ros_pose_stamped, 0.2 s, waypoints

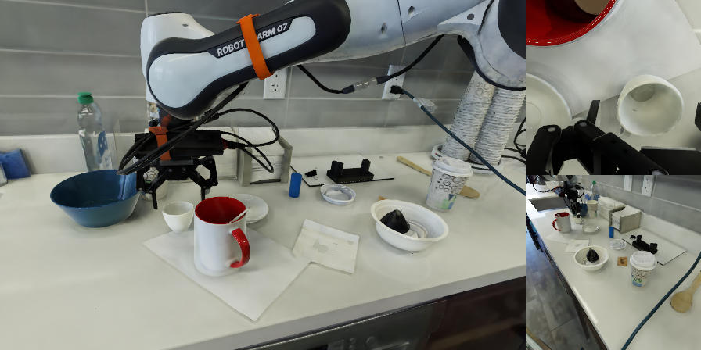R 710 284 58, -2 -1 -100, 41 91 -2, 84. Camera 217 506 395, 67 -60 -44, -64 -77 8
pose: {position: {x: 0.7103, y: 0.2842, z: 0.0582}, orientation: {x: -0.210, y: -0.978, z: 0.006, w: 0.011}}
gripper: {position: 0.0842}

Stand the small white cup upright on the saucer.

pose: {position: {x: 0.7157, y: 0.2863, z: 0.0445}, orientation: {x: -0.212, y: -0.977, z: 0.002, w: 0.000}}
